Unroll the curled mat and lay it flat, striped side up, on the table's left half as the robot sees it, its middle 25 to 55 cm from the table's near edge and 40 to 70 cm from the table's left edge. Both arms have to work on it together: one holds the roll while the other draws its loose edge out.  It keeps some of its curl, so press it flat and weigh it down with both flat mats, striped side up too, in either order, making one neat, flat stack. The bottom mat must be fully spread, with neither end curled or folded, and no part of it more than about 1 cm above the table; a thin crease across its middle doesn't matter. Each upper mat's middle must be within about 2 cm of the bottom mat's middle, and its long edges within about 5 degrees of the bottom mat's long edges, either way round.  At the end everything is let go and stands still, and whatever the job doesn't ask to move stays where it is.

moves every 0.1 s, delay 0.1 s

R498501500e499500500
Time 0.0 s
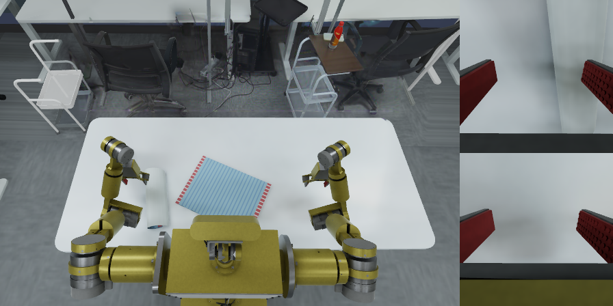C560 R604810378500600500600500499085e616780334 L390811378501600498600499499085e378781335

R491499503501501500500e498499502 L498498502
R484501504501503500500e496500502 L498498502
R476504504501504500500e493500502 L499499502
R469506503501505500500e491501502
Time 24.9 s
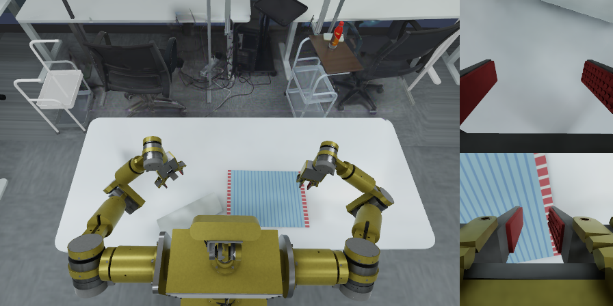C560 R590803375500600500597500476029e646749341 L437794377505600505428507431085e385760353

Re505492500 L499496502501498499500e488490503
Re505491500 L497496502
L499496502
L499497502500499500500
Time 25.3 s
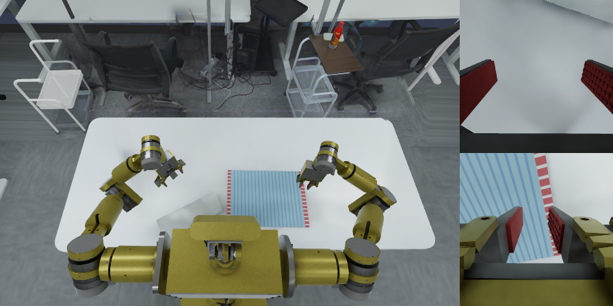C560 R590803375501600500597499476029e647748341 L437792377506600506429509430085e383758354

L499497502
L499497501500499500500
L499498501e493494502
L500498502501499500500e492494502
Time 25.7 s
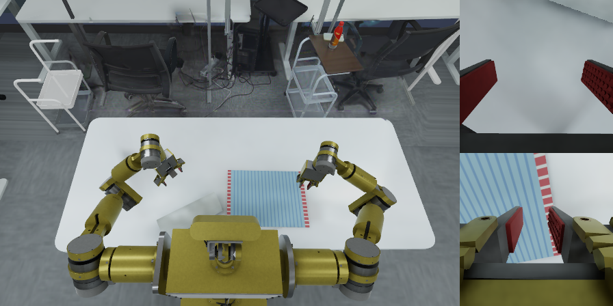C560 R590803375500600500597500476029e647748341 L437791378507600506430509429085e383756354

L498498502
L499498501
L499498501500499499500
L500498501
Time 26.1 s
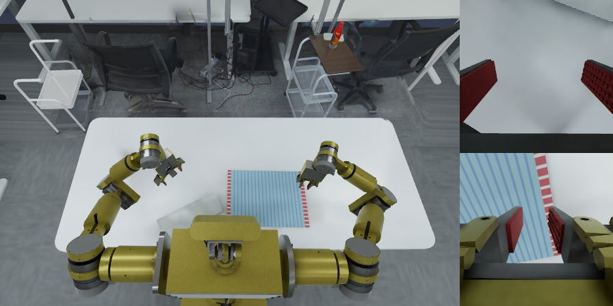C560 R590803375500600500597500476029e647747341 L436790378507600507431509428085e381755355

L500498501
Re503495500 L499498501500499500500
Re503495500 L499498501
L500498501
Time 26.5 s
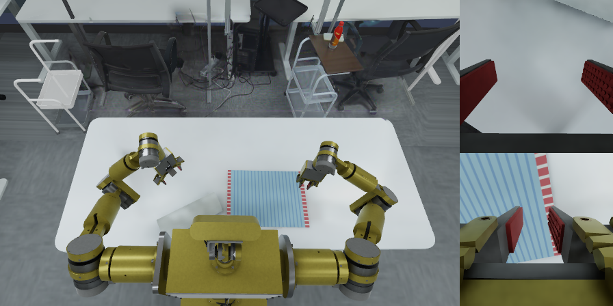C560 R589803375500600500597500476029e647747341 L436789379507600507432510428085e381754355

L500498501e496495501
Le495496501
hold
hold
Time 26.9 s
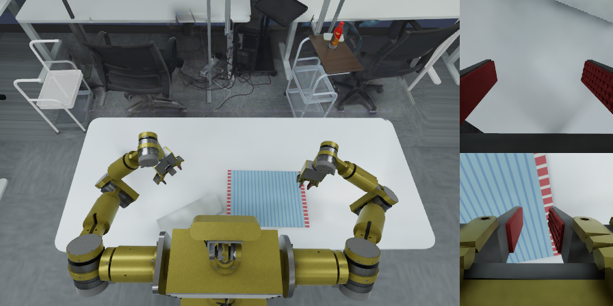C560 R589803375500600500597500476029e647746341 L436789379507600507432510427085e380753355

hold
R497501501500501501500e499501501
R486505503498503503500e494504503
R472510505495506506500e487508507
R458513507493508510500e480512509
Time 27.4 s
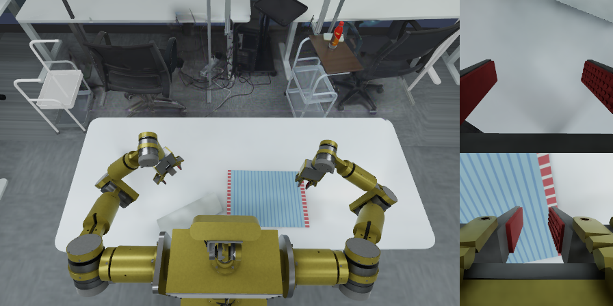C560 R584805376496600497595503470029e644748342 L436789379507600507432510427085e380753355

R447515508492509512500e475515510
R437516508489511513500e469516512
R429516507487513514500e463517512
R422515506486515515500e460518511
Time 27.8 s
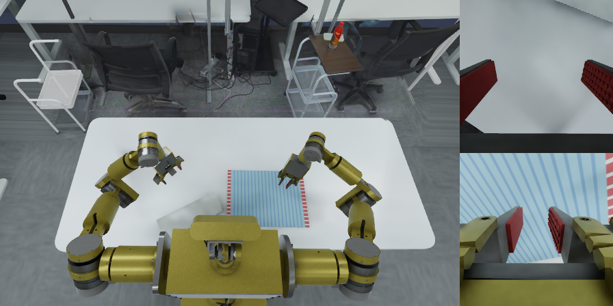C560 R559812380475596484587515453029e632754347 L436789379507600507432510427085e380753355

R418513504484515515500e457517509
R418512502483515514500e455515508
R419510500482515513500e454514506
R423508497482515511500e455512504
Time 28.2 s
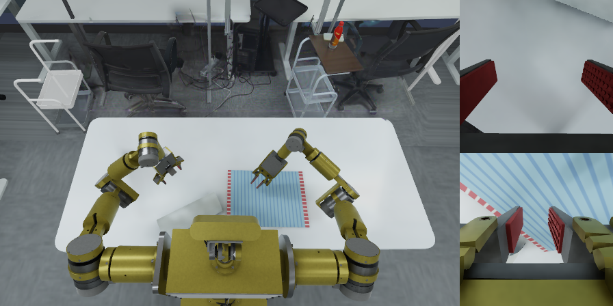C560 R525818382451582471570517430029e615760350 L436789379507600507432510427085e380753355

R427506495482514510500e457509502
R435505493483512508500e461507500
R444505493485510506500e465505499
R455504493488508505500e472503498
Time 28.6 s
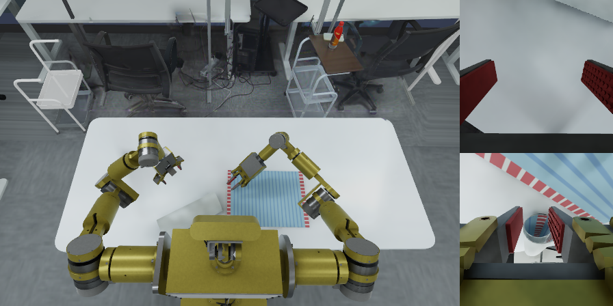C560 R497820380436568464553505415029e599764351 L436789379507600507432510427085e380753355

R467502494491506503500e481503498
R481501496495504501500e489501499
R493500498e496501499
hold
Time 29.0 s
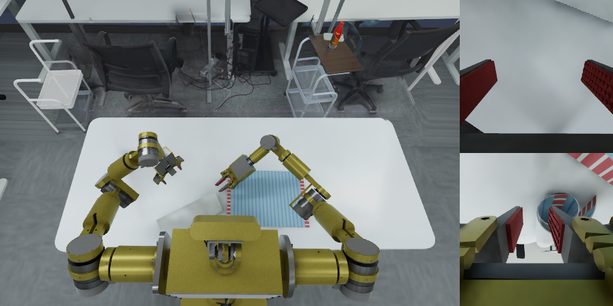C560 R487821378431562463547499412029e592764350 L436789379507600507432510427085e380753355

hold
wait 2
R496504498
R491508496
R490509494
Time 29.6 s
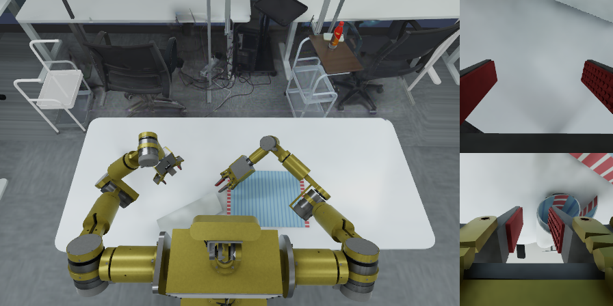C560 R486822378431562463547499412029e592765350 L436789379507600507432510427085e380753355

R494505496
R495505496
R493506496e498496503
R493506496e499495503
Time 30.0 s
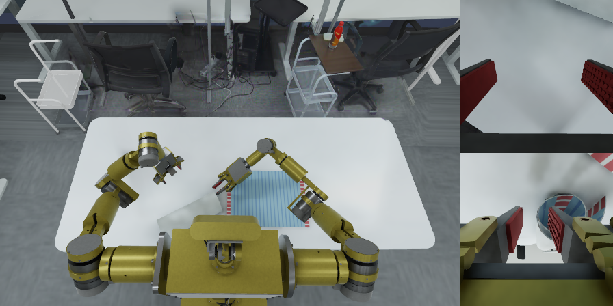C560 R482825375431562462547499412029e590766349 L436789379507600507432510427085e380753355

R495506497
R494505497
R494505497
R495504497
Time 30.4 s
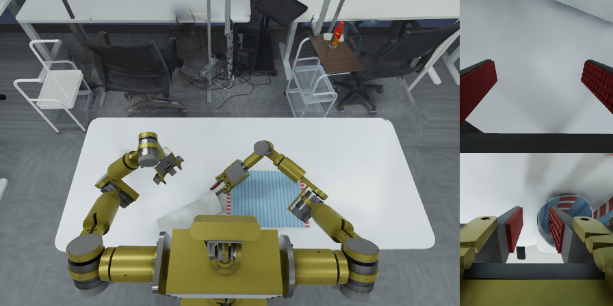C560 R481827375431562463547499412029e589765349 L436789379507600507432510427085e380753355

R498502498500499501471
R500501499500499501471e501496503
R500500500500500500480e502496503
R501501501500500499495
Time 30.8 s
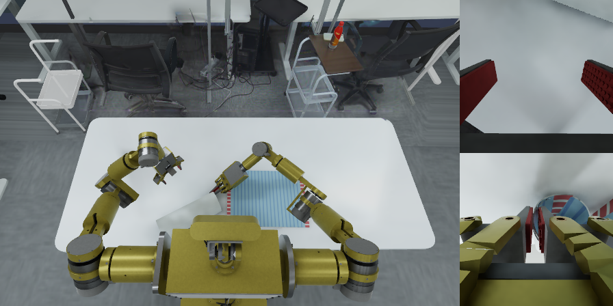C560 R479827373431561462548499412005e589765349 L436789379507600507432510427085e380753355

R500500501500500500495
hold
R500494500
R500487500
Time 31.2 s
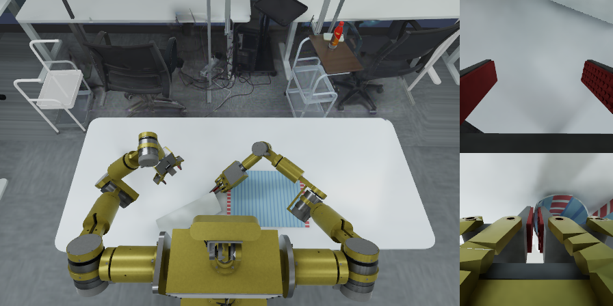C560 R479827374431562462548500412005e589765350 L436789379507600507432510427085e380753355

R500485500
R500485500
R500491500
R500498501
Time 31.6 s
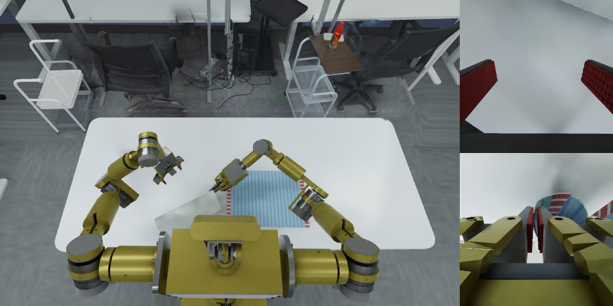C560 R479821373431562462548500412004e590764351 L436789379507600507432510427085e380753355

hold
hold
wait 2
R500501516500506499496e502500500
R503505555500521498496e507502499
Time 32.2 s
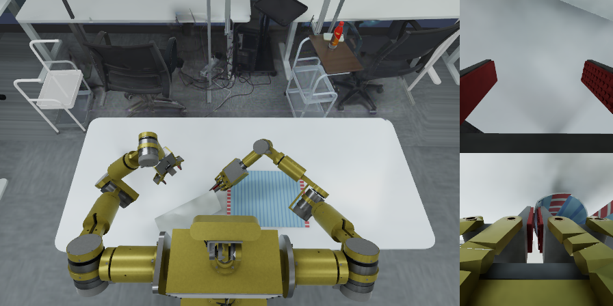C560 R479822376430562464545499411004e591764351 L436789379507600507432510427085e380753355

R511507597500535498496e513505498
R524504617500541499497e514505497
R532498607501538501497e514505497
R527496570501525502497e512505497
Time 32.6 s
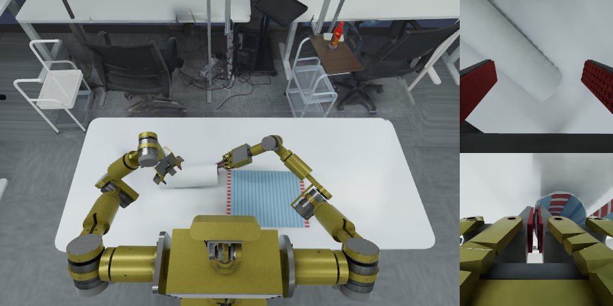C560 R488822421423563507491499400003e595765350 L436789379507600507432510427085e380753355

R512498527501509501497e505502499
R502500505
hold
hold
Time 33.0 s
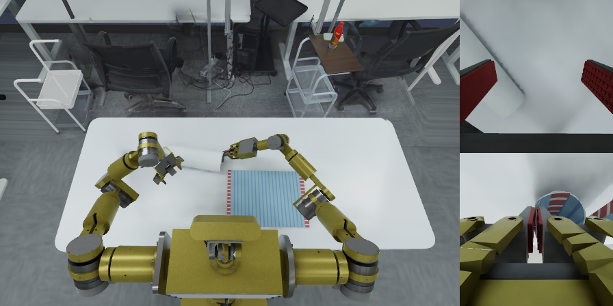C560 R492823428423563514482500402003e597765350 L436789379507600507432510427085e380754355

hold
L501502501500499500500e500502499
L504506504501497498500e500506497
L509510508502496496500e501512495
L514515511503495495500e502517493
L517520514504494494500e503522490
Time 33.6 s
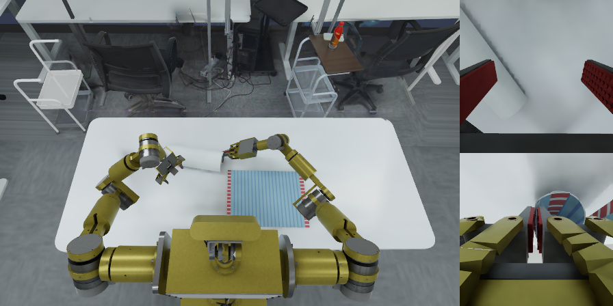C560 R492823428423563514482500402003e597765350 L439793383511599510437515424085e380758353

L519523517505493493500e503526487
L521525519506492492500e504529484
L520526521507491492500e504532481
L519526522508490492500e505533478
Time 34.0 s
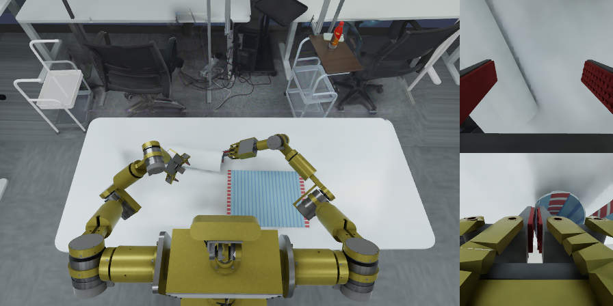C560 R492823428423563514482500402003e597765350 L448803392520595522450529419085e382769346

L517525523509490492500e505535474
L514523523510491492500e505535471
L511521522511491492500e504534468
L508518520511491493500e505532466
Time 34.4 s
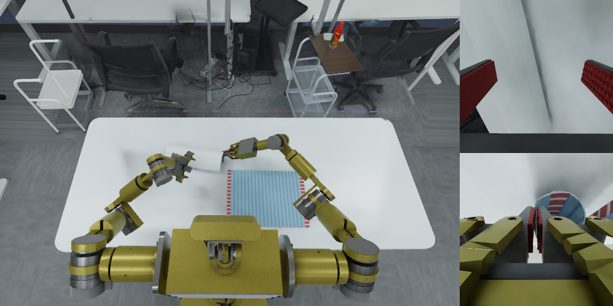C560 R492823428423563514482500402003e597765350 L454812403527587541467548419085e384783335

L505515517512491494500e506529465
L502511515512492495500e505527464
L499508511511493496500e505524464
L497504509511494497500e505521465
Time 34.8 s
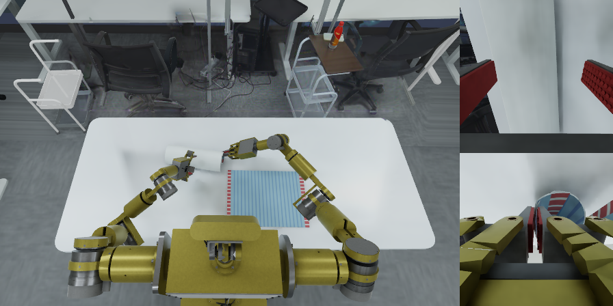C560 R492823428423563514482500402003e597765350 L455816410527576559481565426085e385794320

L497502505511495498500e504518466
L496500503510495499500e504516467
L495499501509496499500e504513470
L496498500508497499500e502510474
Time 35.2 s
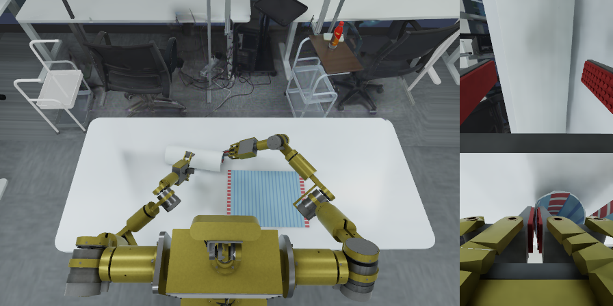C560 R492823428423563514482500402003e597765350 L454815413525565572487576436085e387801308

L496498498506498500500e502507479
L497498498504499500500e502505485
L499499499e501503491
Le501501497
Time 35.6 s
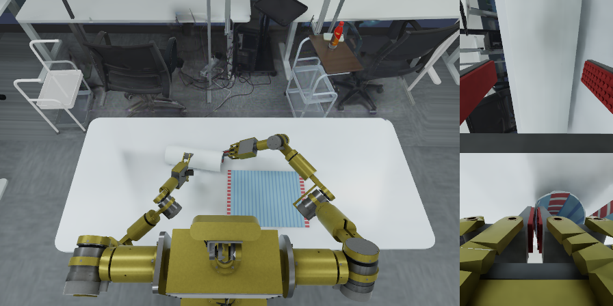C560 R492823428423563514482500402003e597765350 L453814412524560577489580441085e388804301

hold
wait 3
R500498499 L500505503
R500497500 L500510506501499500500
R500497500 L501513507
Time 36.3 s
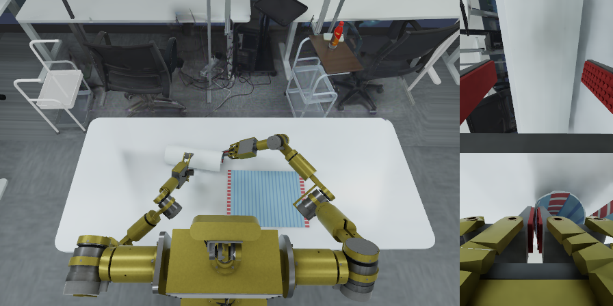C560 R491822428423562514482500402003e597765350 L453816414523559577489581442085e388804300

R500496500 L501513507
R501496500 L500512507
R500496500 L501513507
R500497500 L501512506
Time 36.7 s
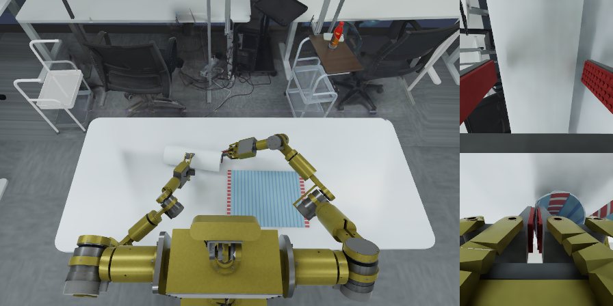C560 R491820427423562514483500402003e597765350 L454821417523559578489581442085e388804300

L501506509
L502501513
L501499510
Re504496502 L501496508
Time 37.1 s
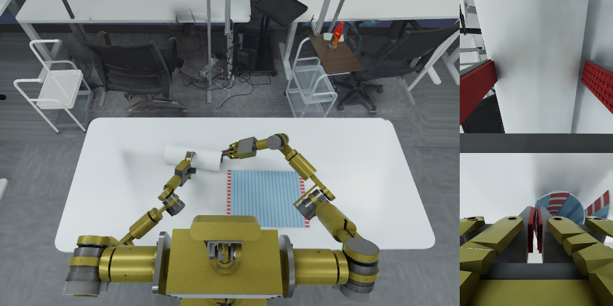C560 R491820427423562514482500402003e598765350 L454823420523559578489581442085e388803302

Re504496503 L502494509
L501489507
L500486502499500501500
L501485501
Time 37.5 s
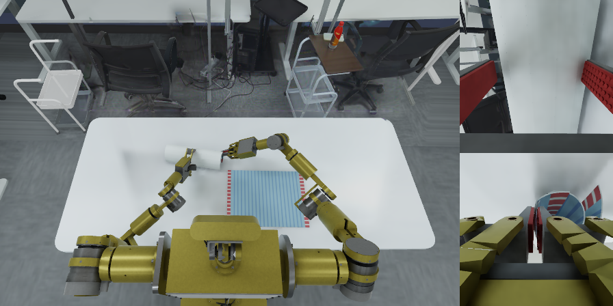C560 R491820427423562514483500402003e598764350 L454819423522560577489580441085e389802306

L501487501
L500488500498500500500
L500487499496500500500
L501484500496500500500
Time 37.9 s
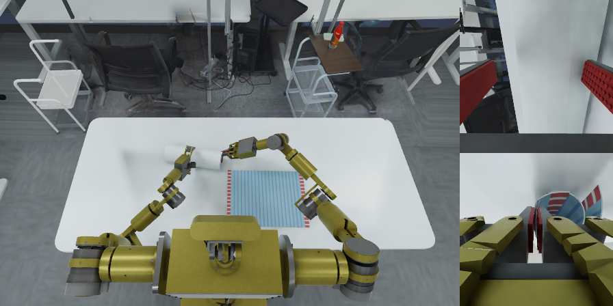C560 R491820427423562513483500401003e598764350 L454814423522562575489578438085e391800310

L501489500
L501488500498500501490
L500487499496500501490
L500484500496500500492
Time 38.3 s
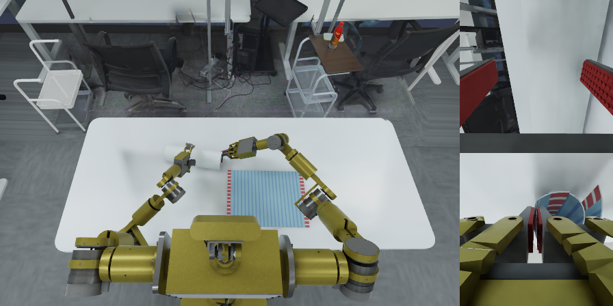C560 R491820427423562513483500402003e598764350 L454809422521567572488574434075e394798316

L500490500
L501491501497500500490
L501489501496500501490e502487520
L501485503497500501491e501486521
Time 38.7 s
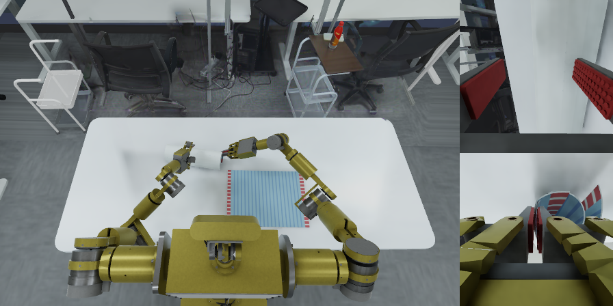C560 R491820427423562513483500402003e599764350 L455804422521570568487571431062e397794322

Re503496502 L500490502
Re504496502 L500492502498500500489
L501492503498500500489
L501491504499500500491
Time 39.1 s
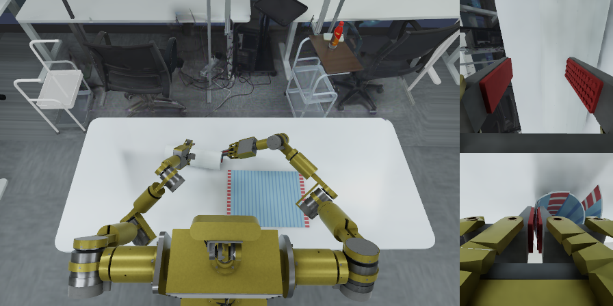C560 R491820427423562514483500402003e599764351 L454801423520572566487569429047e397790328

L500492503e496490512
L500493503498500500500e494490513
L499494503
L500495502
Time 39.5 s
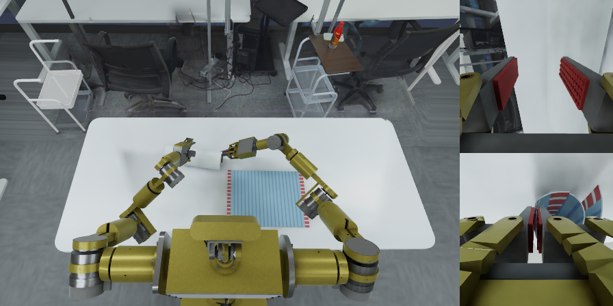C560 R491820427423562513483500401003e599763351 L454798424520574564486567427046e397787333

L501497502499500500487
L501497503498500501487
L501496503498500501490e497490511
L501496503e494490511
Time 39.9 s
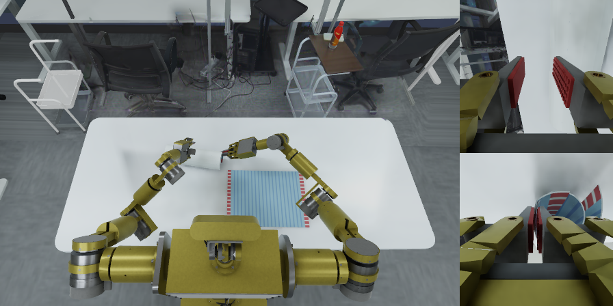C560 R491820427423562513483500401003e599763351 L455797425520575563486565426030e398784335

L499497503498500500500
L500498502
L500498502
L500498502499500500500
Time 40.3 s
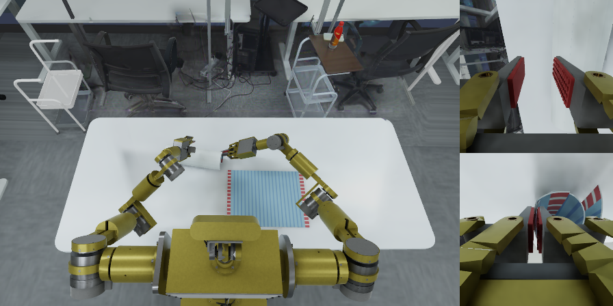C560 R491820427423562513483500401003e599763351 L455796426519577561486564425032e397781338

Le496493507
L501498501498500501486e496491508
L499499502497500501486
L500498503497500500490
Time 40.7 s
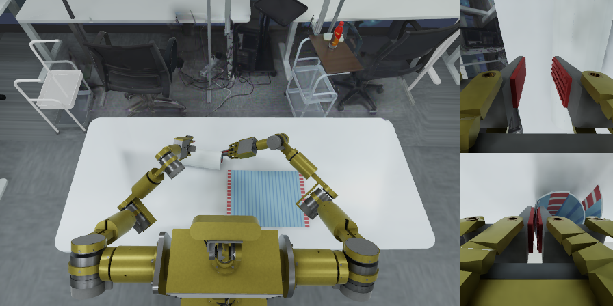C560 R491820427423562513483500401003e599763351 L455795426519579559485561423015e396779341

L500498502
L501498502498500501500
L501499502497500501500e498488510
L500498502e496489509
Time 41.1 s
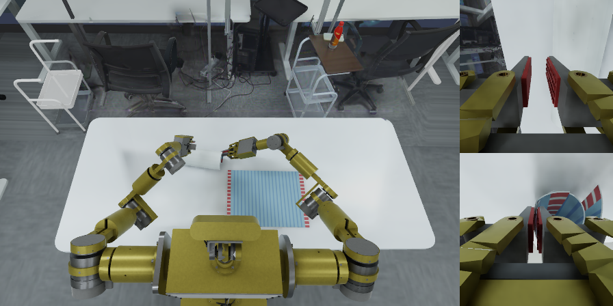C560 R491820427423562513483500401003e599763351 L456795427519581555485558420016e398775344

L499498500494500501484
L500499499489500502484
L501496501494500501491
L500497501
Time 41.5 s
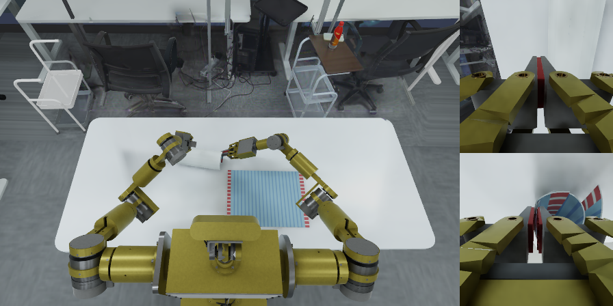C560 R491820427423562513483500401003e599763351 L455794427517586548484550415000e398770347

hold
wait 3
L499502495506500499520
L498503489512500498520
L498506487511500498519
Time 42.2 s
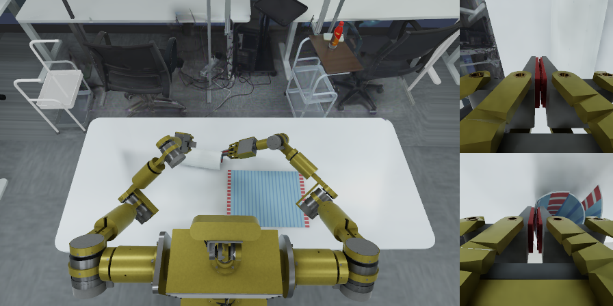C560 R491820427423562513483500402003e599763351 L455794425518581555484558420015e396774344

L499509488510500498524
L498510489510500498520
L497512488510500498516
L498510490508500499500
